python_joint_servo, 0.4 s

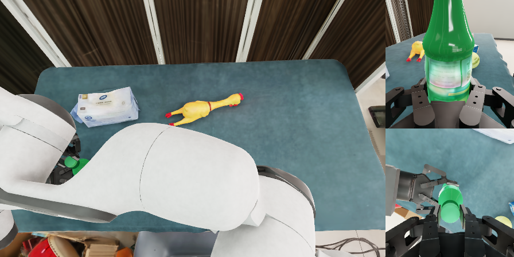R joints 22 39 48 -80 -30 108 -6, 400 342 252, 2 3 -100, 53 -84 -1, 29. L joints -75 -48 122 -138 -29 121 95, 398 340 107, 30 -92 -25, -95 -30 -1, 54. Camera 208 -25 866, 43 4 -90, 3 -100 -3
right.servo_j([0.384, 0.686, 0.829, -1.390, -0.518, 1.888, -0.106])
right.gripper.move(0.029)
left.servo_j([-1.308, -0.838, 2.135, -2.401, -0.508, 2.106, 1.656])
left.gripper.move(0.054)

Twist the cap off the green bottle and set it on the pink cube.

right.servo_j([0.378, 0.717, 0.869, -1.340, -0.541, 1.807, -0.404])
right.gripper.move(0.000)
left.servo_j([-1.311, -0.843, 2.144, -2.403, -0.508, 2.113, 1.656])
left.gripper.move(0.014)
